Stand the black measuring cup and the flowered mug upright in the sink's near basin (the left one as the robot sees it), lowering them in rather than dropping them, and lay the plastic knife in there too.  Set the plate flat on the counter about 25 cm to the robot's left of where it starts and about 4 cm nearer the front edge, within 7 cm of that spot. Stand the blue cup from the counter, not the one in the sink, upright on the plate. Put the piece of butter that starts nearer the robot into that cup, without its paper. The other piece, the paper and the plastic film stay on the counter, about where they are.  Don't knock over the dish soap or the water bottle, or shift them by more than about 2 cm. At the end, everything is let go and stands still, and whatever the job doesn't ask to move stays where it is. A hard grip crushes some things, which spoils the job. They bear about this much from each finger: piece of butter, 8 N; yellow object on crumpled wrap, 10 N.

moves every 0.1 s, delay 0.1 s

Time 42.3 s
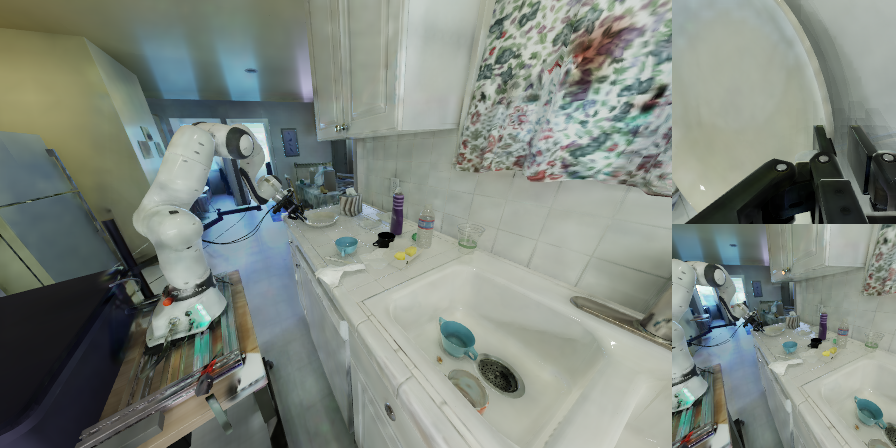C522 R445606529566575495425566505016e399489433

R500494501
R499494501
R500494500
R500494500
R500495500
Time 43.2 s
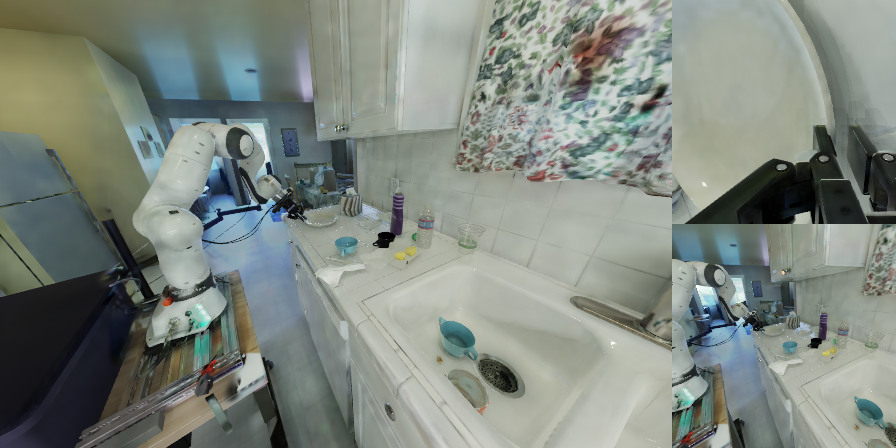C522 R444605529566575494425566506016e399488433

R486465491501502501500
R500455475502505503510
R515449459503507505510
R536453441504510507508
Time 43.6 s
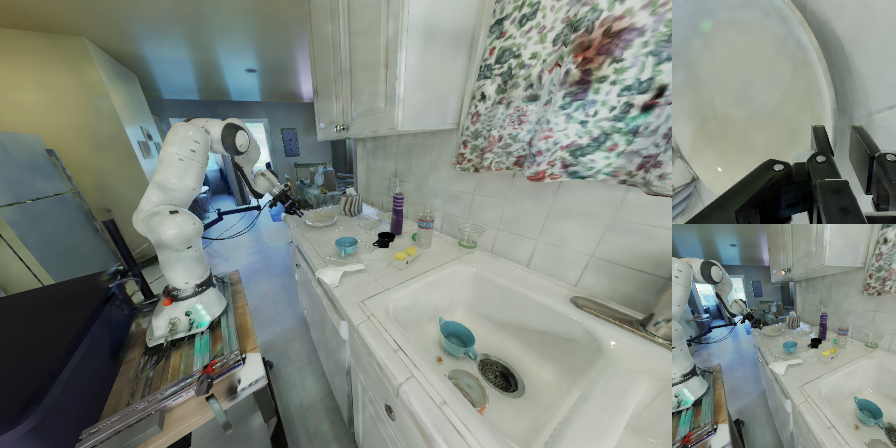C522 R442594527563577493424564511026e397483427

R551459429505511508500
R560475425507511510500
R563488424508511510500
R564497425508512510500
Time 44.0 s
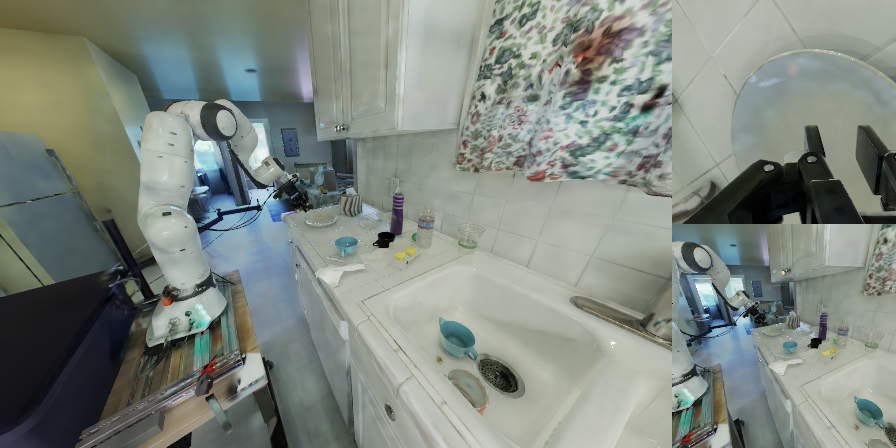C522 R459584508554583488421555525026e397474414

R563500427508512510500
R562500430508512510500
R562499432509511509500
R562498433509511509500
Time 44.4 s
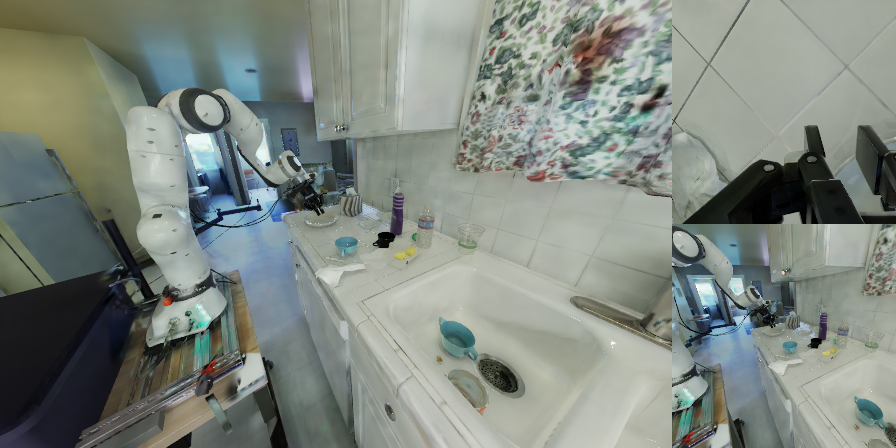C522 R480584487542589486420544540026e399471405

R563498433509512509500
R563498434508512509500
R565498436508512508500
R567497438508512508500
